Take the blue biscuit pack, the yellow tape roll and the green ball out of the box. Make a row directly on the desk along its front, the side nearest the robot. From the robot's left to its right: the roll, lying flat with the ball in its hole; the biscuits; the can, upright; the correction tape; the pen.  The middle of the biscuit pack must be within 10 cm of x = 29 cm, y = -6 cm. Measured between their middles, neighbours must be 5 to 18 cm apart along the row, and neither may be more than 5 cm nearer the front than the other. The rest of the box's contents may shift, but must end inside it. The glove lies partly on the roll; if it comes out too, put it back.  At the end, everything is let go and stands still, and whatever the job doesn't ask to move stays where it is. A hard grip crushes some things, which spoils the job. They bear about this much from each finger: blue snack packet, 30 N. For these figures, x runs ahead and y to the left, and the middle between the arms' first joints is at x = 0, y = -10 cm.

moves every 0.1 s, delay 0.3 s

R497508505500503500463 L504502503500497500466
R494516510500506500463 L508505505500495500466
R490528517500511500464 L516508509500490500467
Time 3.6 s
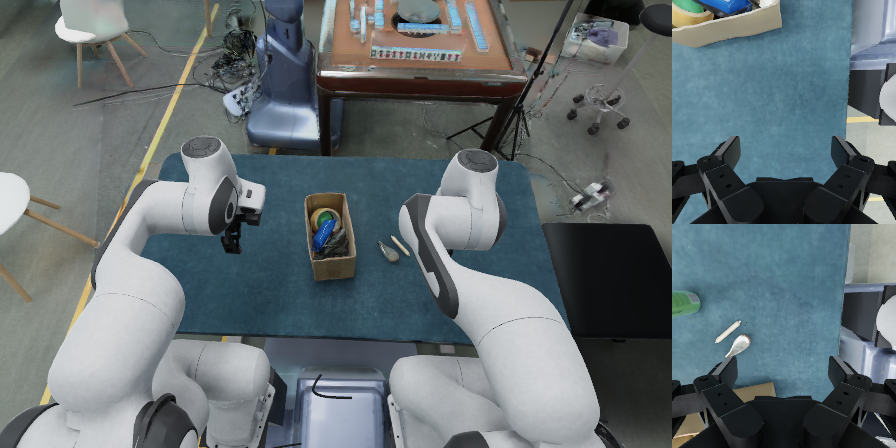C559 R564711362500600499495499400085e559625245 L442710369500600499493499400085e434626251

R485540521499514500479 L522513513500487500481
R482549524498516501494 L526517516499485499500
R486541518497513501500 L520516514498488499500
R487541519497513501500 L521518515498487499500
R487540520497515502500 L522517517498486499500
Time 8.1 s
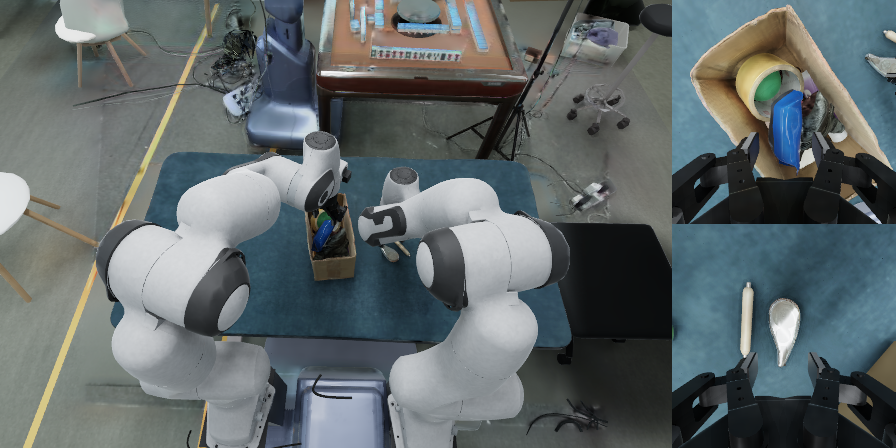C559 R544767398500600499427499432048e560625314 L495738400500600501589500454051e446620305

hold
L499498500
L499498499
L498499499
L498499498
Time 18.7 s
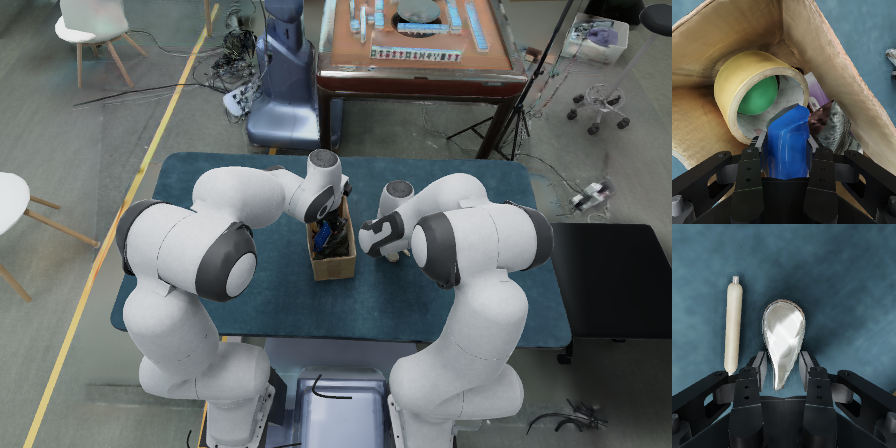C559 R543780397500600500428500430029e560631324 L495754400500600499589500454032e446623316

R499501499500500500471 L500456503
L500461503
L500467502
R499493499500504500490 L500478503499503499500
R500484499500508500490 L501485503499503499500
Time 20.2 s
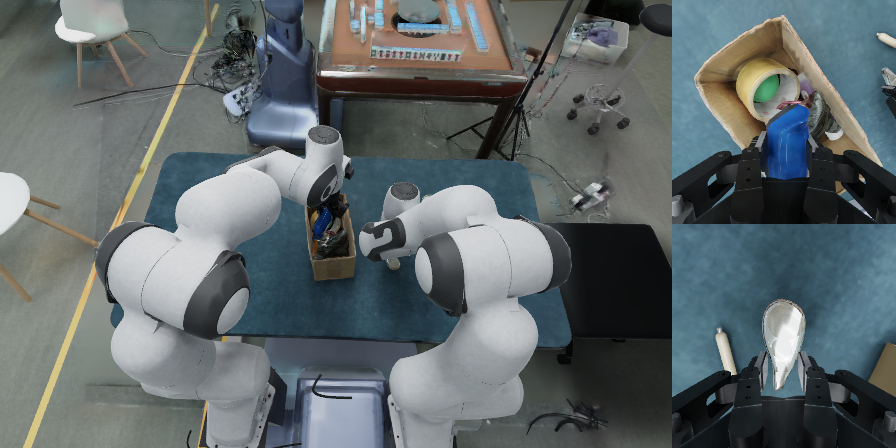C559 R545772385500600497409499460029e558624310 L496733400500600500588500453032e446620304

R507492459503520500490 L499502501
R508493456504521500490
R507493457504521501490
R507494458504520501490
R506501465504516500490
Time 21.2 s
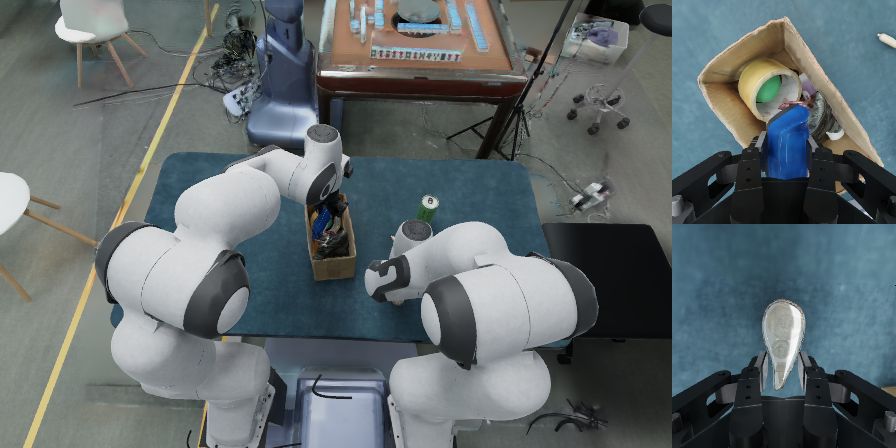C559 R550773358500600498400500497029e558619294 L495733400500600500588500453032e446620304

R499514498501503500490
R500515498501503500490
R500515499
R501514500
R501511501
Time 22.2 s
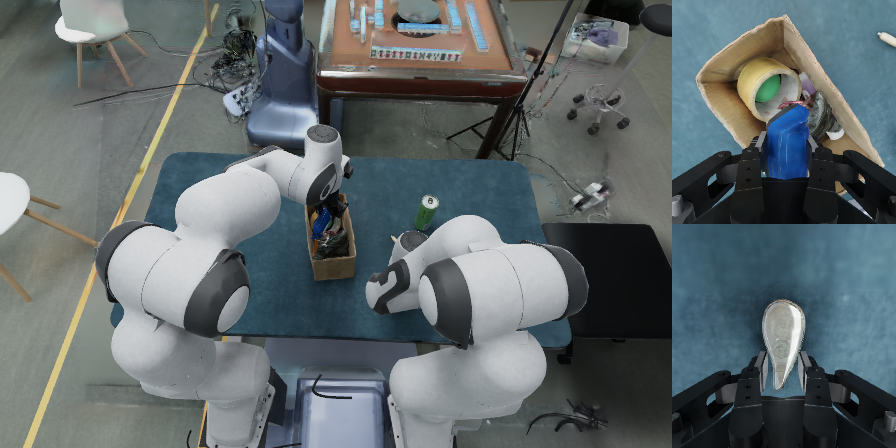C559 R549779356500600498400500501029e558620300 L495734400500600500588500453032e446620304

R502503502
R501503501
R501502500
hold
hold
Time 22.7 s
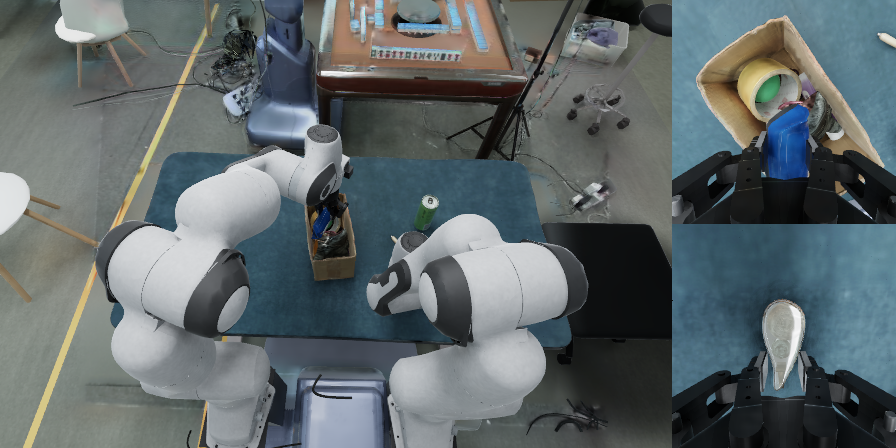C559 R549779357500600500400500502029e558621301 L495734400500600500588500453032e446620304

hold
hold
R499499501500500500519
R499499501500500500519
R499499501500500500519
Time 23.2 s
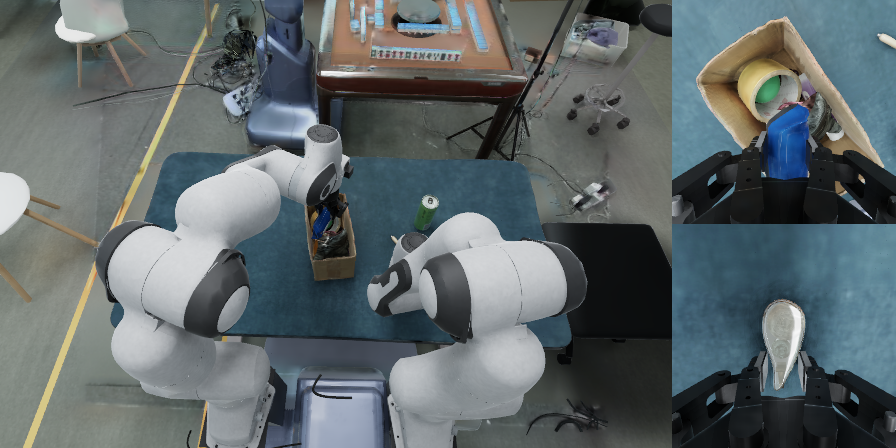C559 R549780357500600500400500503029e558621302 L495734400500600500588500453032e446620304

R499499500500500500514
hold
hold
hold
hold
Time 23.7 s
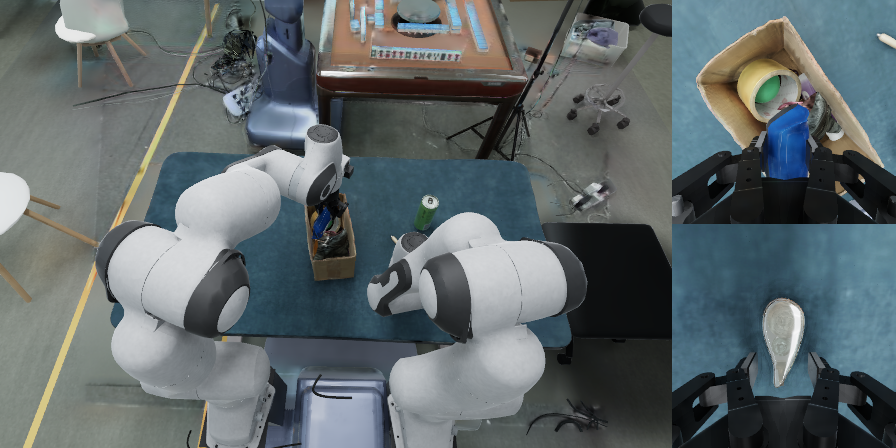C559 R549780357500600500400500503048e558620301 L495734400500600500588500453032e446620304

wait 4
R500488500500496500500
R500477500500492500500
R501465508500485500500
R503455518501480500500
R503460517502483501500
R506471526502484501500 L499498494500503500500
R508484532501484501500 L499497488500505500500
R509494540499483501500 L498496482500508500500
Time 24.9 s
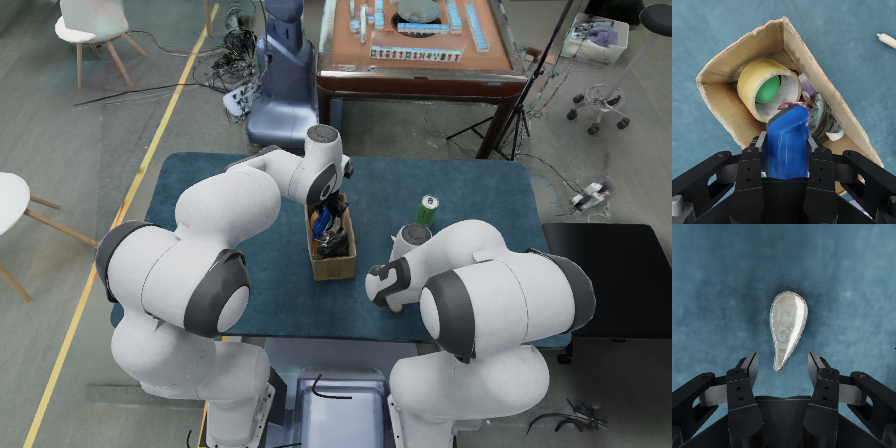C559 R550771361501600499401501487048e558619295 L495734400500600500588500453032e446620304

R508500531498487501500 L497496483500507500500
R510505536498486500500 L495494472501510501500
R512508539497485500500 L493491462502513501500
R514509545497483500500 L492489452502516501500
R513508537497486500500 L491489458502512501500
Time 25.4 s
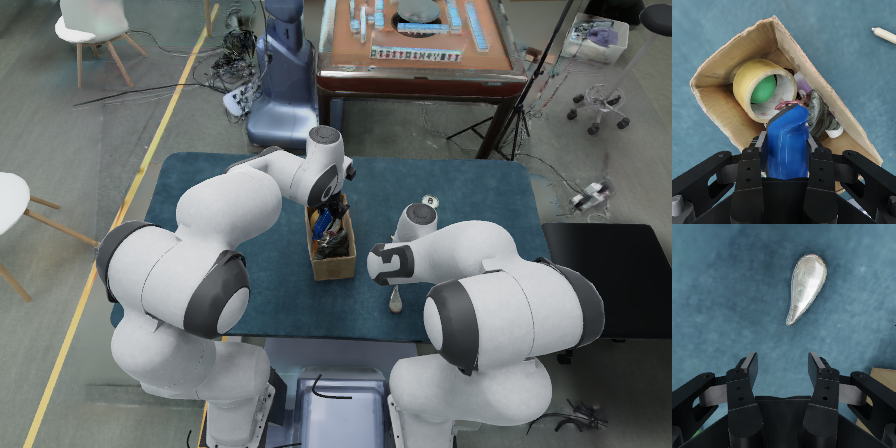C559 R551765372500600502404501471048e559619293 L496734399500600500585500447032e446620302

R514508540498486499488 L489489455503513501500
R514508541498484499488 L488491452503515501500
R514507545498483499488 L489493448503517500500
R514506541498484500500 L488494443503518500500
R513507536498486500500 L487494441503519500500
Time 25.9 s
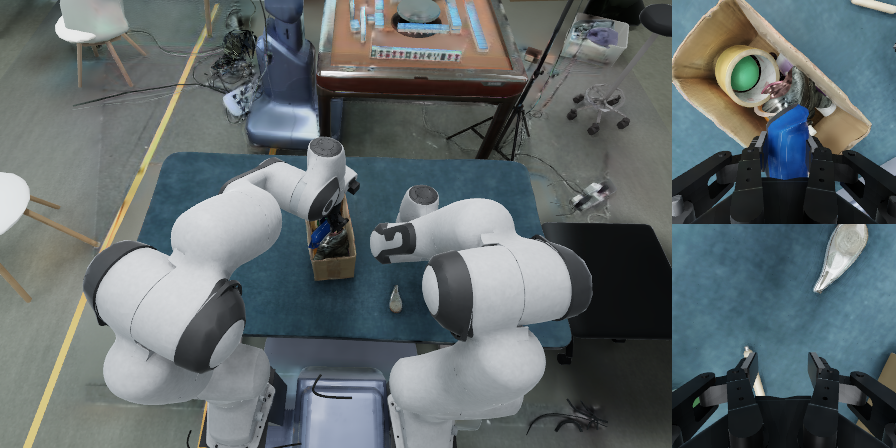C559 R554765386500600501410501455036e560621304 L496732387499600501574502433032e445618291

R512507529498488500500 L486494443504518500500
R510506519498492499500 L485498442504520500500
R508505511499494499500 L485501442504522500500
R506504505499496499500 L486503452503518500500
R506503502499496499500 L487510455503520499500
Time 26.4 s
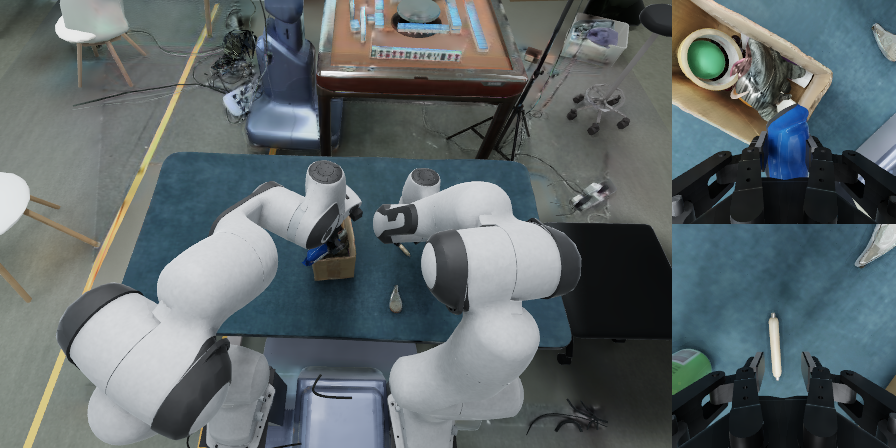C559 R557766398499600501418500443036e561624312 L495731370498600503556504417032e443619274

R506503502499497499500 L487517458503522499500
R506502502499497500500 L489530463503525499500
R506502502 L489539468504526499500
R505502502 L490531477503519498500
R502502501 L491535484502518498500
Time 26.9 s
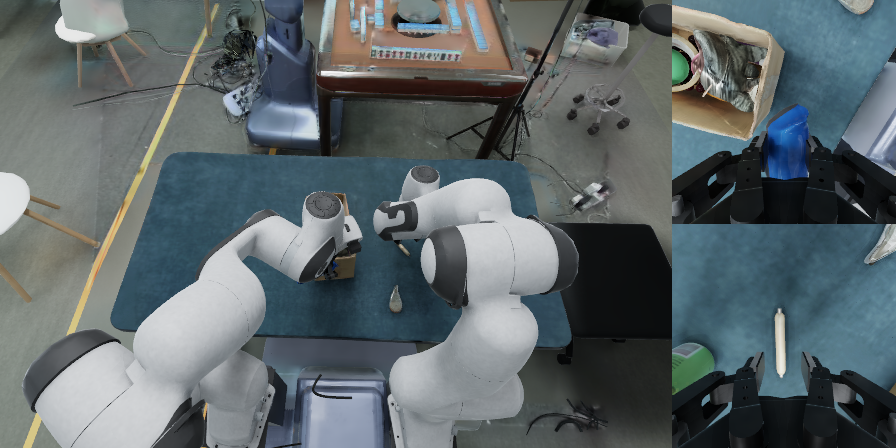C559 R557767399500600500419500442036e562625314 L494735356497600507531507405032e437621262

L493538490501518498500
R498501500 L495539493501517499500
R498500500 L496547493499518499500
R498499500 L497552493499518500500
R498499500 L497554494499519501500
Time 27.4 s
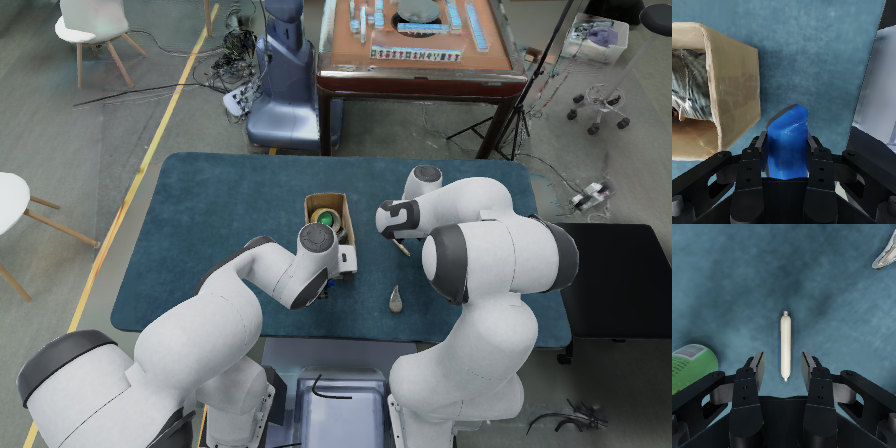C559 R559767400500600500420500441036e562626315 L492747351500599512506512401032e436621265

R498499500 L497552494499516501500
R498499499 L497546495498513501500
R498499499 L495539497499509501500
L494528499499507501500
L494522499499503501500
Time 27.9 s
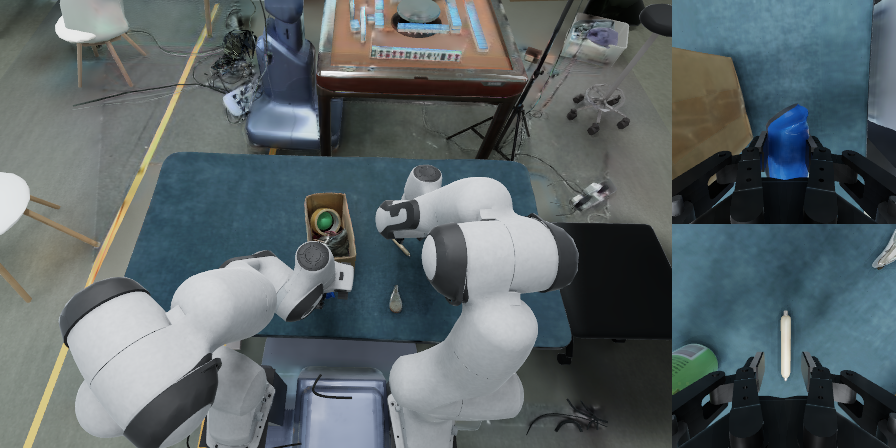C559 R558767400500600500420500440036e562626315 L493763350503599513486513402032e443618280

L496518499
L497515499
L498514500
L499511500
L499511500
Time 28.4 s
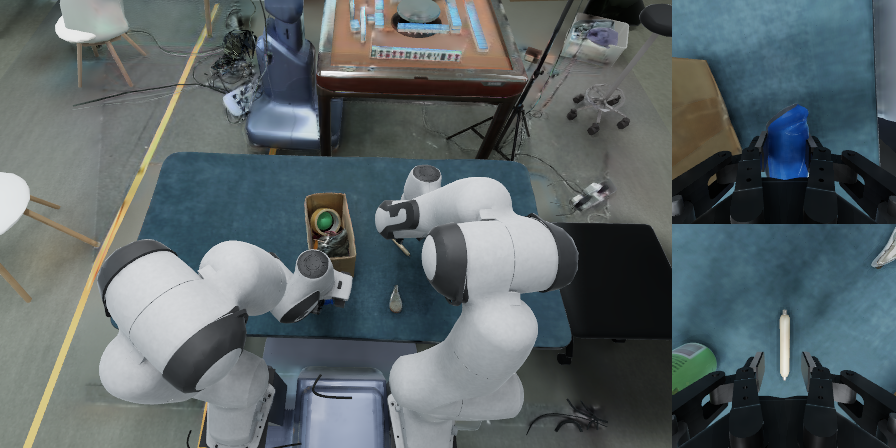C559 R558767400500600500420500440036e562626315 L491771350502599513479513403032e448619293

L500512500
L499513499
L500510499498498499500
L500508499497498498500
L501506499
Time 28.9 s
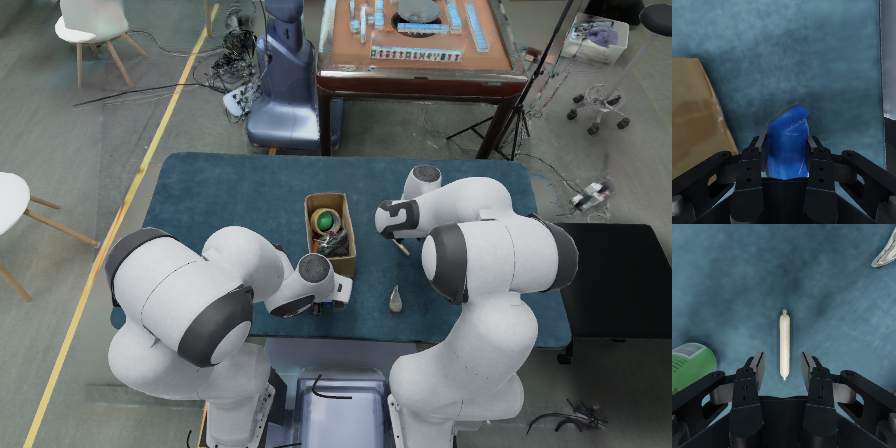C559 R558767400500600500420500440036e562626315 L491774350501599514479514403032e449619299

L500504498
L498503498
L497502499
L497502499
L498502499
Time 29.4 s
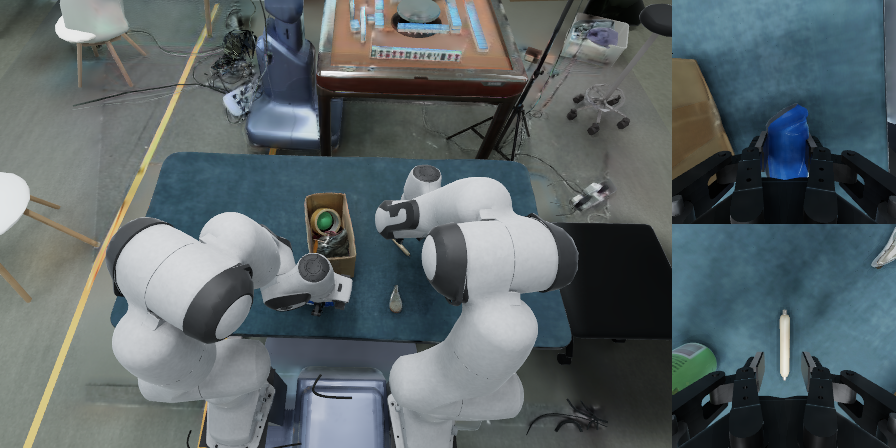C559 R558767400500600500420500440036e562626315 L492776350503599512480513403032e448620304

L499502498
L499501498
hold
hold
hold
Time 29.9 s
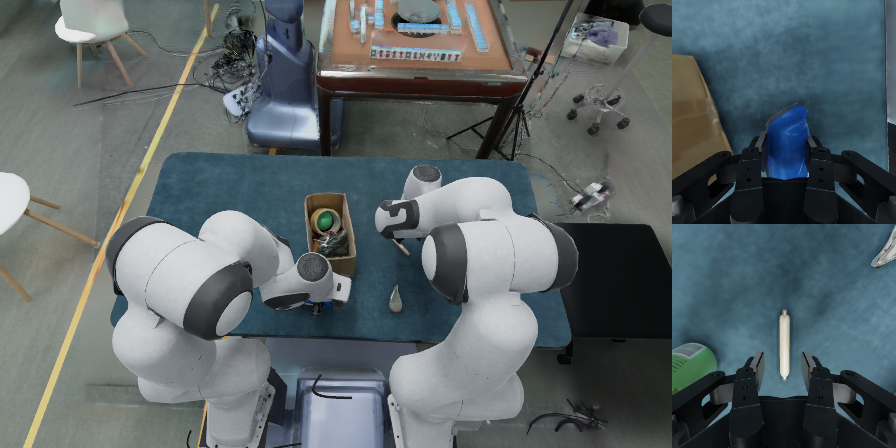C559 R558767400500600500420499441036e562626315 L491776350503599512481512403032e447620305

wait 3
R498509500
R497518501
R496525502
R496529504
R497531506
R499528507
R500525508
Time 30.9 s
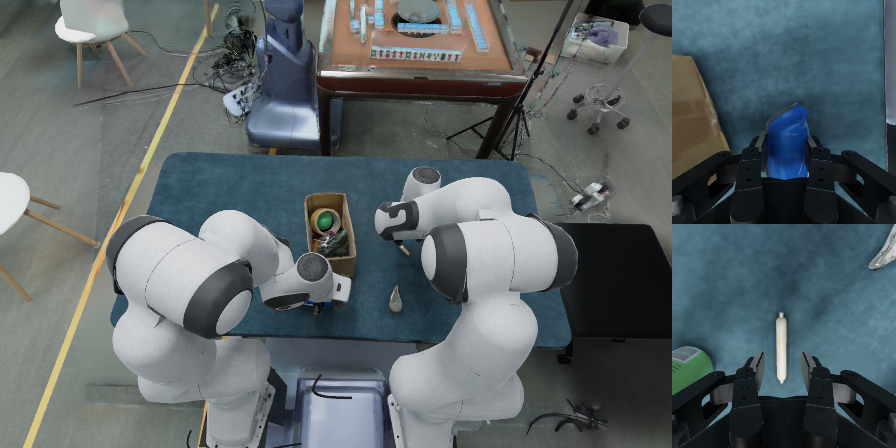C559 R557770398499600499419499441036e562626316 L491776350503599511481512403032e447620306

R501521509
R501519510
R502519510
R502519510
R502519510
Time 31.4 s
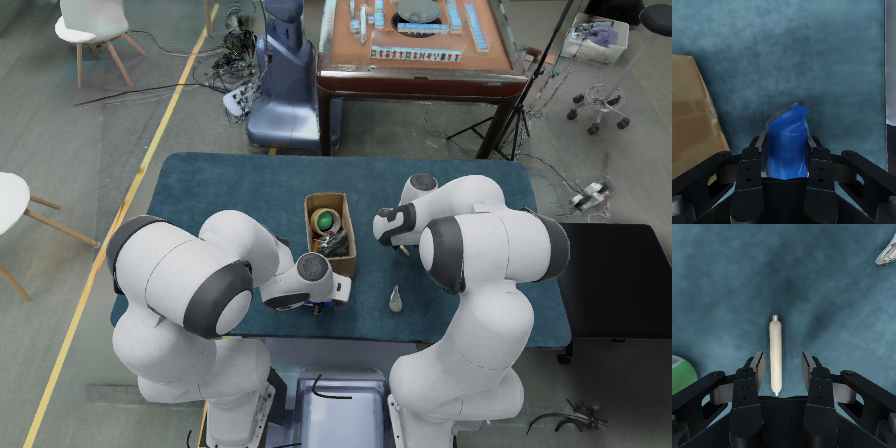C559 R557776398498600499419498441036e562629320 L491776349503599511481512403032e447620306

R503516510
R503513511
R503511511
R503510512
R503510512
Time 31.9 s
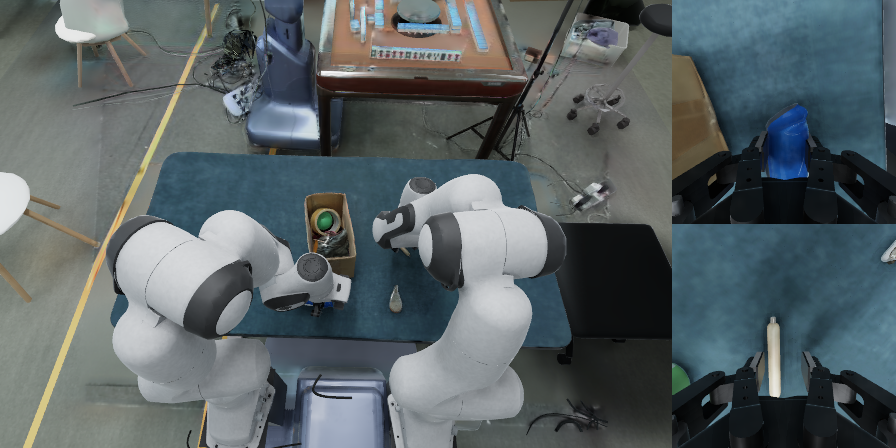C559 R556778397498600498419498441036e562630322 L491776349503599511481511403032e447620306

R502510510
R502508508
R501505505
R501501502
hold
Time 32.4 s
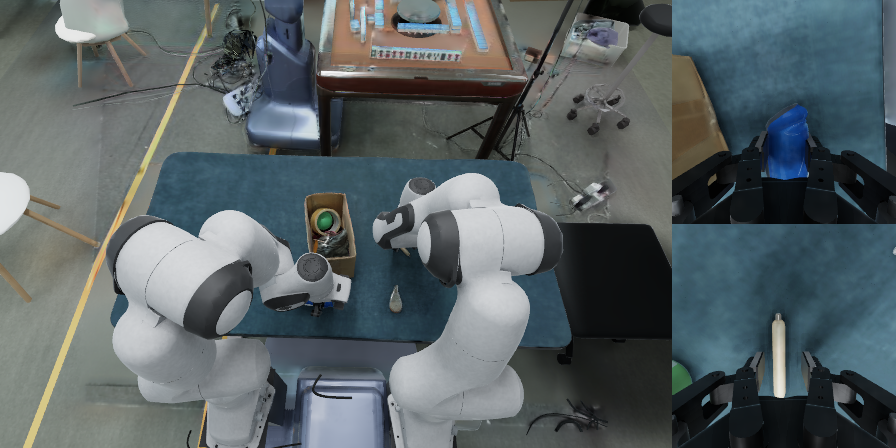C559 R557781399499600500419499441036e562631324 L491776349503599511481511403032e447620305

R500497499
R500496498
R500497498
R500497498
R500497498
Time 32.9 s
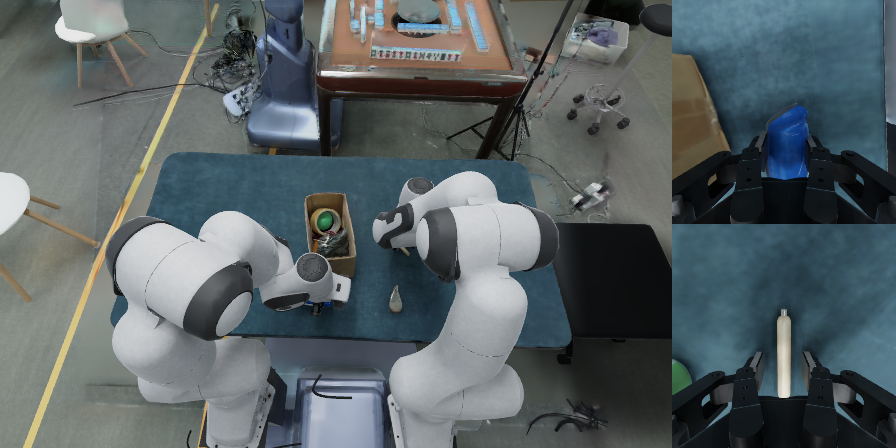C559 R557782401500600500420499441036e562632326 L491776350503599512481512403032e447620305

R500497498
R500497498
R500497498
R500497498
R500498497
R500499496
R500500496
R500500496
R500500497
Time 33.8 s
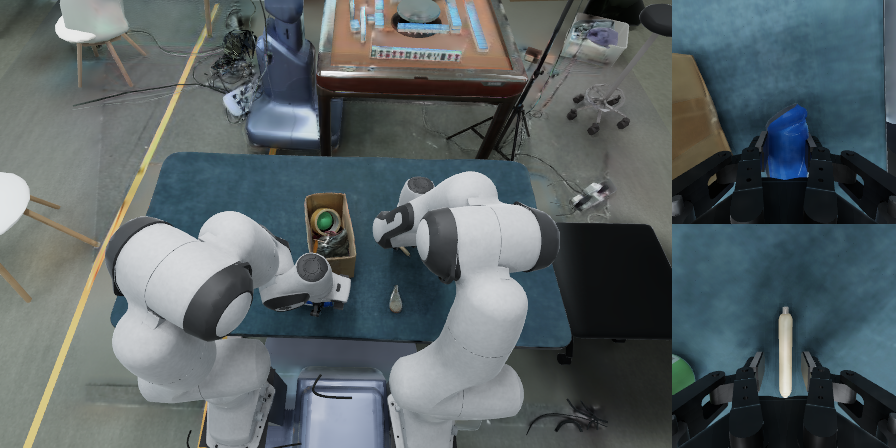C559 R557781401500600500420500441036e562632326 L491776350503599512481512403032e447620305

hold
hold
hold
R500500500500500500464 L501500500500500500524
R500500500500500500464 L501500500500500500524
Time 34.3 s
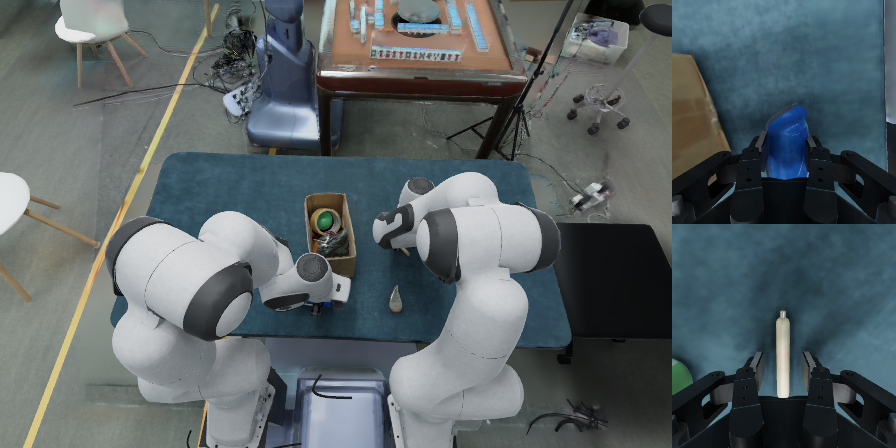C559 R557781400500600500420500441036e562632325 L491776350503599512481512403032e447620305

R500500500500500500464 L501500500500500500524
R500500500500500500480 L501500500500500500512
R500501500500500500488
R500501500500500500488
R500501500500500500488
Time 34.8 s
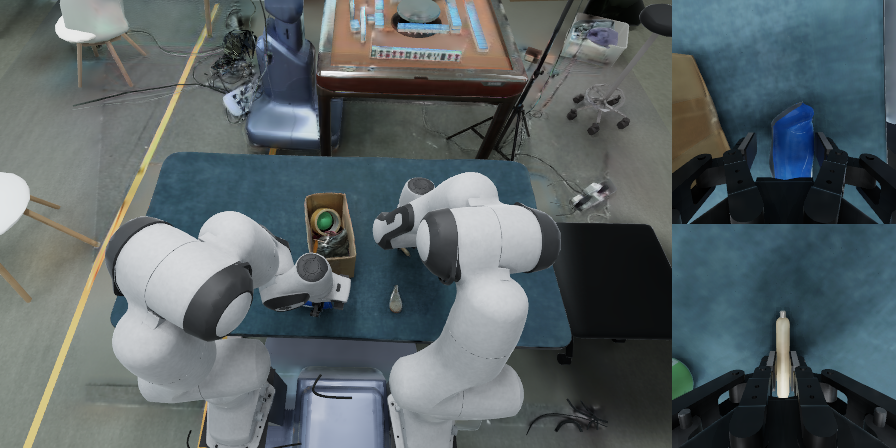C559 R557781400500600500420500441012e562632325 L491776350503599512481512403056e447620305

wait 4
L500490501502498501500
L500479501503496501500
L499464500506495502500e497491422
L495451499509493503500e484492402
L493443498511493504500e472496394
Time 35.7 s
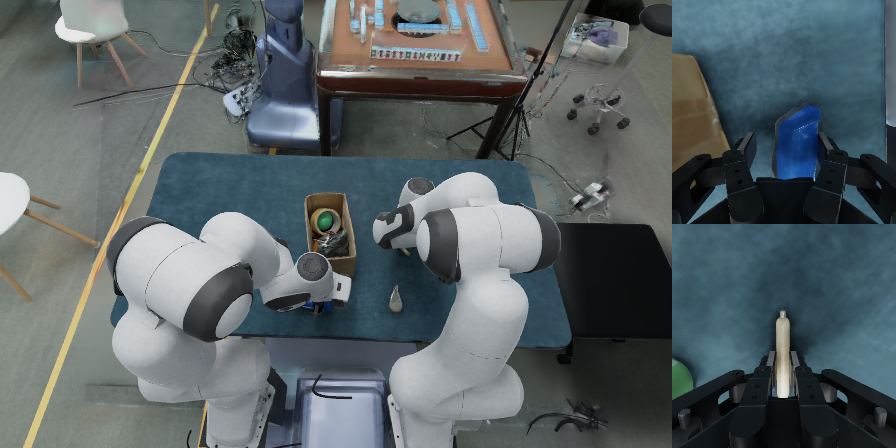C559 R557781400500600500420500441012e562632325 L492775350503599511483511402056e447620300

R500494500500502500490 L492438499512493503500
R500487500500504500490 L489440500511492503500
R500481500500506500490 L487444501510490503500
R503475493500509500490 L487447504509488503500
R505472486500511500490 L489450507509487502500
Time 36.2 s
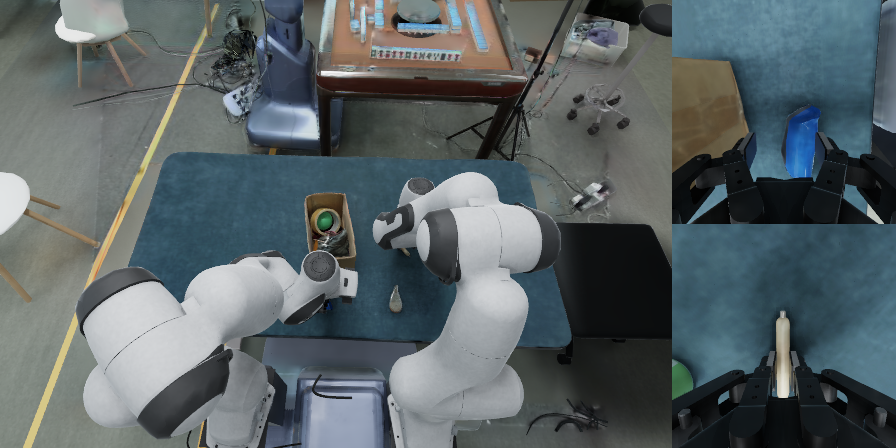C559 R557781400500600500419500442012e562631324 L494758350500598520491520402056e442619275

R507472480500513500490 L491452509509486502500
R511478468500514500490 L495458519509486502500
R514485459500516501490 L498465529510485503500
R516490453500516501490 L498471539510485504500
R517493451500516502490 L496482548508486505500
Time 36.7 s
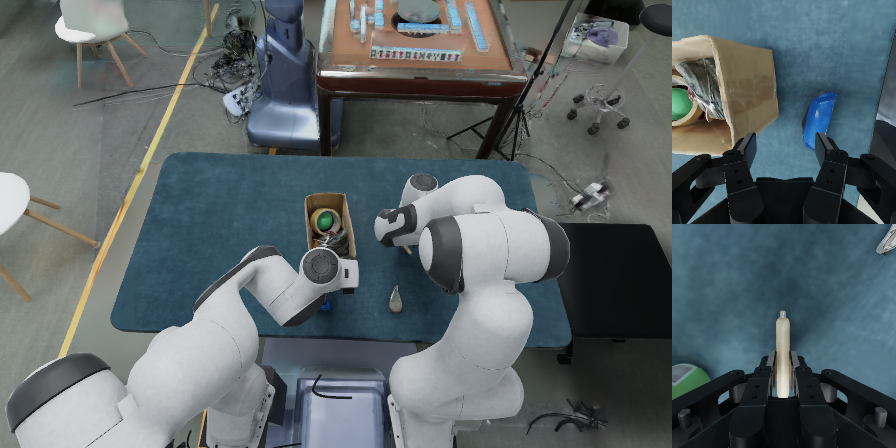C559 R559773397501600500412501453012e562627317 L492740353496595532504532405056e434625253

R517494452501517502490 L496490553507487506500
R517494454502517502490 L499497555505488505500
R517494455502517502490 L504505556504488504474
R518494455503517502490 L508511557504489502474
R518493455503517502490 L509514557503489501475
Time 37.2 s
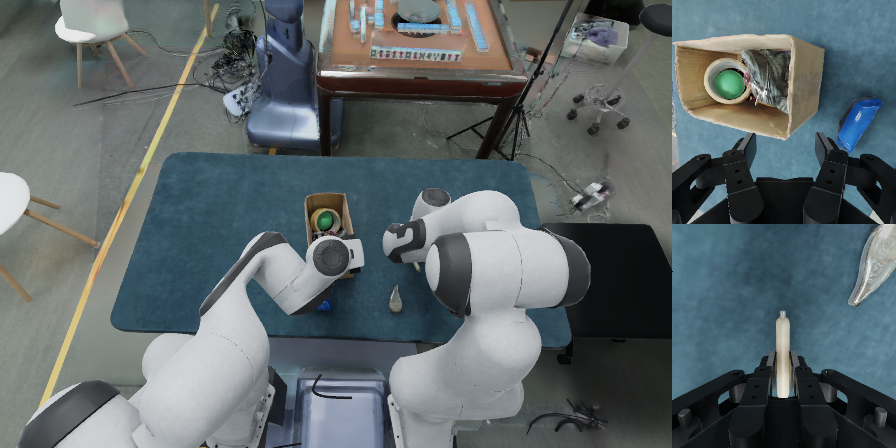C559 R566772380502600498405501470012e562622306 L491730367488589544517545413056e442627250

R518494456503517502490 L509518557503489500489
R518494457503516502490 L509519557503489500500
R518495458503516501490 L510520557504489499500
R514501468503513501490 L510521555504490498500
R510506478503510501490 L510521551504491498500
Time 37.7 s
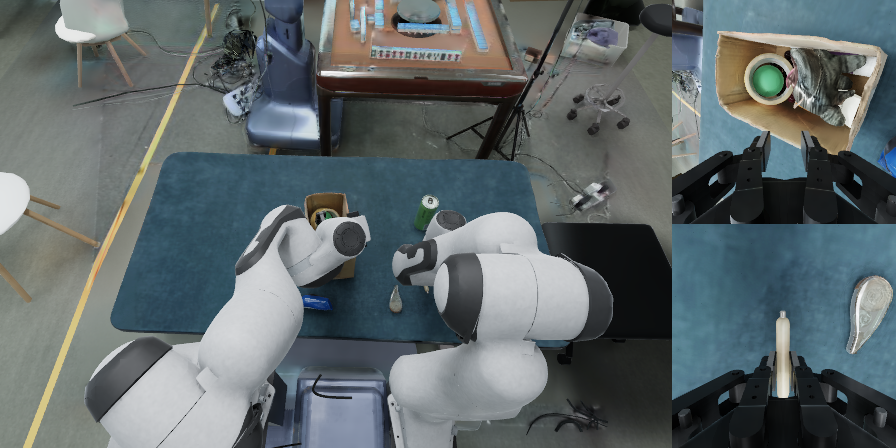C559 R572772363501600497401501489012e563619296 L492732385478584550526554420030e457624265

R507509488503506501490 L509518545503492497500e515501559
R506510494502505501490 L508514539503493497500e514504547
R505508498501504501490 L506507529502495497500
R504510501501503501490 L504504524503496498500
R504511503 L504503521503497498500
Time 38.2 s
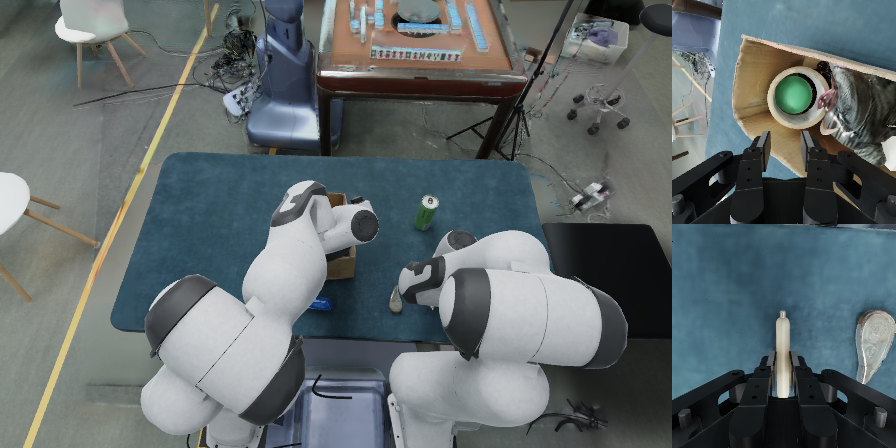C559 R575773353501600499400501499012e564618290 L494740401471580552534559427030e468624283

R504513503 L503503520503497498500
R504513502 L500502520504497499500
R504513502 L498500520504497500500
R504511503 L498498518504498500500
R504511504 L498497516504498501500
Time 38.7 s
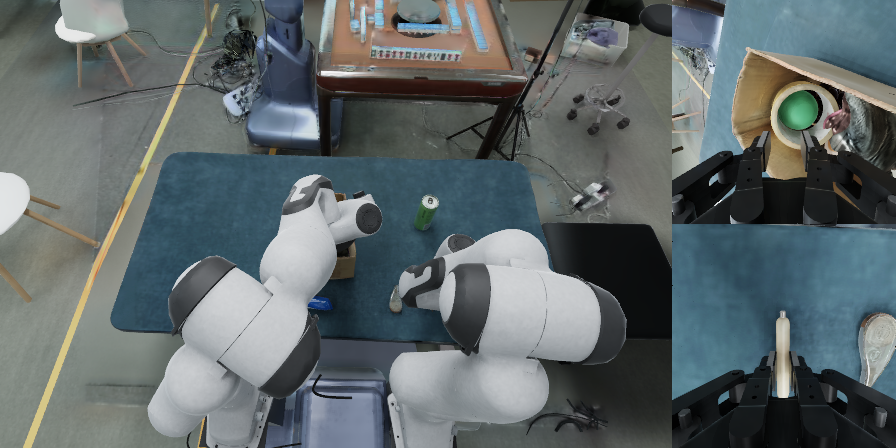C559 R575775353501600500400501500012e564619292 L496743405471581551538559429030e472626289

R504512504 L498496513504498501500
R504513505 L498495512504498501500
R504511505 L498495511503499501500
R504509505 L498495511503499500500
R504507505 L498495510503499500500
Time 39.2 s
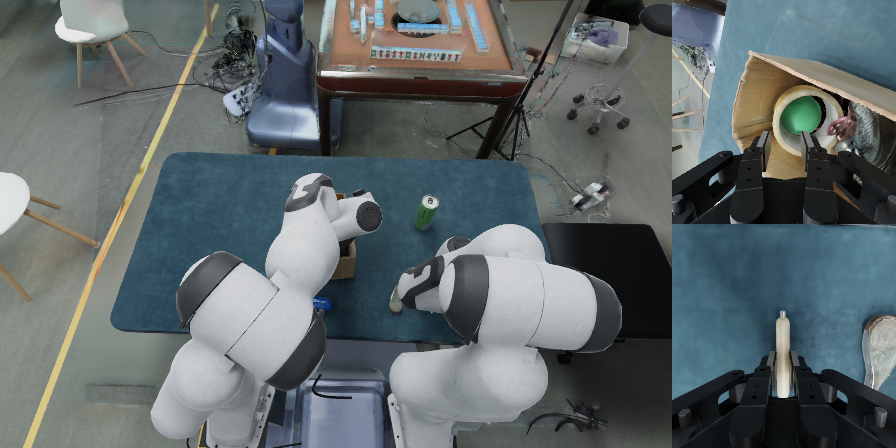C559 R576777352500600500400500502012e565619296 L496744407470580552538560430030e474627291

R504506506 L498497507
R504505507 L499498504
R503505506
R502504505
R501503504
